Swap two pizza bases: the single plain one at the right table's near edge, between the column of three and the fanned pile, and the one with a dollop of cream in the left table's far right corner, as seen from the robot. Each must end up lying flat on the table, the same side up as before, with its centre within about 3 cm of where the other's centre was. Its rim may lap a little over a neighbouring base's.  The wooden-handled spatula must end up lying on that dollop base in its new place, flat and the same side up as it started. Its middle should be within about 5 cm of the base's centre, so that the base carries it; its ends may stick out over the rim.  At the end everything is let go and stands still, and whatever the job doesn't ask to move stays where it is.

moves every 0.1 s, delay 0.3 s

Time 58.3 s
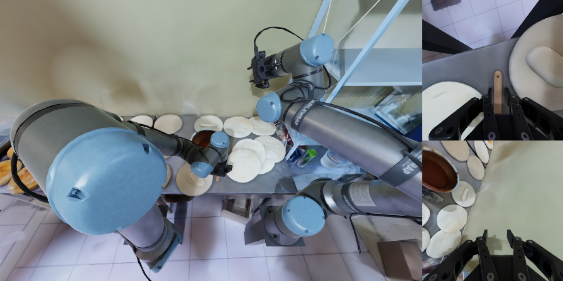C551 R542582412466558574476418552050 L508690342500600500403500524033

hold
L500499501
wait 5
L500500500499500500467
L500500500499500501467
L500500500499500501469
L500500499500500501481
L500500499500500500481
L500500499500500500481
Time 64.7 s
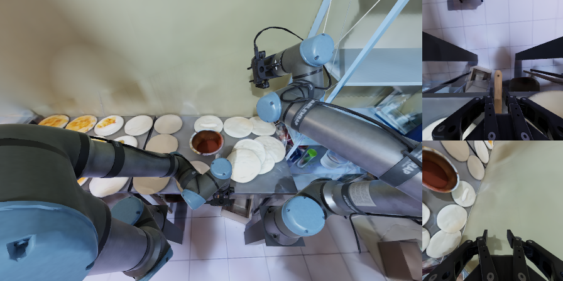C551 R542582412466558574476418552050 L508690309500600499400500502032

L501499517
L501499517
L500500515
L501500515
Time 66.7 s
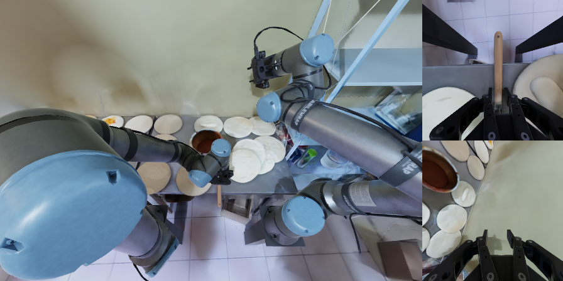C551 R542582412466558574476418552050 L508689331500600499400500502032

L500501505
L500501504
L500500504
L501500503
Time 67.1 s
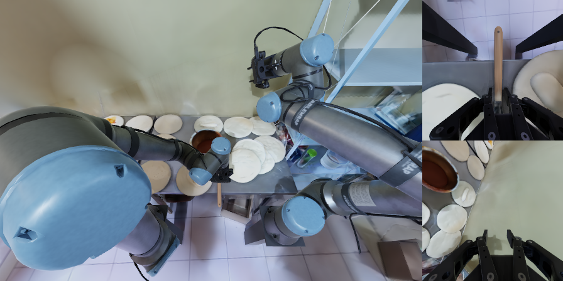C551 R542582412466558574476418552050 L508689333500600499400500502032

L500501503
L500502503
L500502503
L501501503
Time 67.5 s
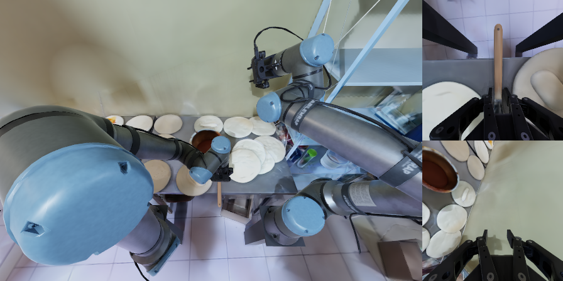C551 R542582412466558574476418552050 L508689334500600499400500502032

L501501503
L500501504
L500501504
L500501504
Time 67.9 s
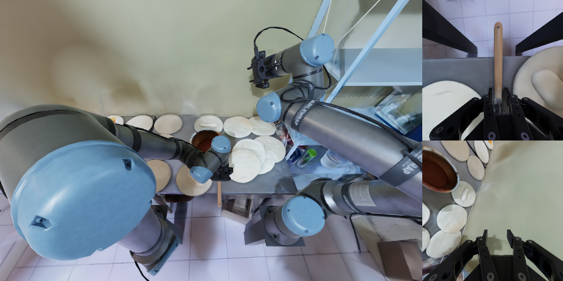C551 R542582412466558574476418552050 L508690335500600499400500502032

L501501503
L501502503
L501501503
L500501503
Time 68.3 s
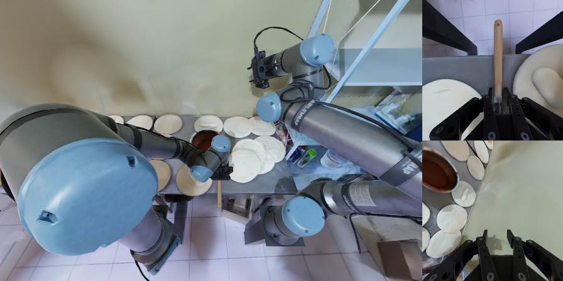C551 R542582412466558574476418552050 L508690336500600499400500502032

hold
hold
hold
hold
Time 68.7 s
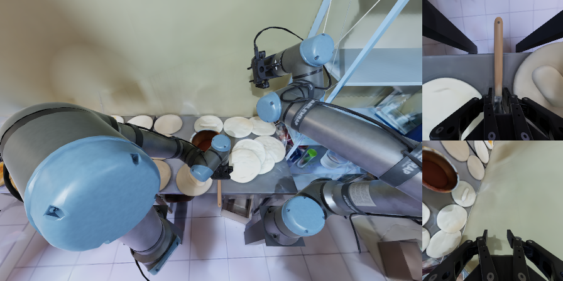C551 R542582412466558574476418552050 L508690337500600499400500502032

hold
L500501500
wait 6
L500500499501501500468
L500500499502501500468
L500500499502501500470
L500500499501500500481
L500499499500500500481
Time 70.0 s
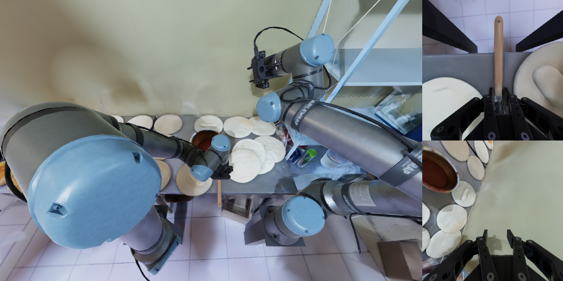C551 R542582412466558574476418552050 L508690337500600500400500502019

L500499499500500500481
L499497499
L500495498
L500490494
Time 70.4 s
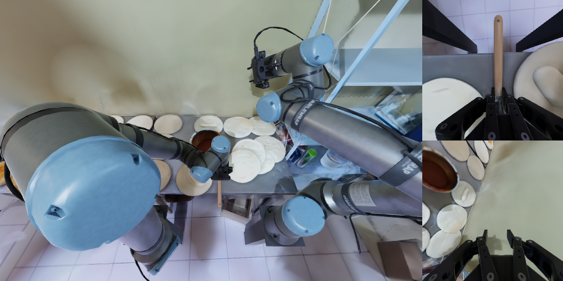C551 R542582412466558574476418552050 L508690337500600501400500502019

L500487490
L498488487
L495492485
L493494485500499500490
